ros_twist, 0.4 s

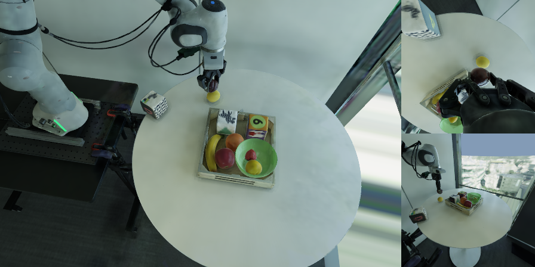R 571 196 133, 2 2 -100, 57 82 3, 57. Camera 638 -479 874, -8 51 -86, 99 17 1

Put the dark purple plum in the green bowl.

twist: {linear: {x: 0.084, y: -0.116, z: 0.005}, angular: {x: 0.00, y: 0.00, z: 0.07}}
gripper: {position: 0.017}
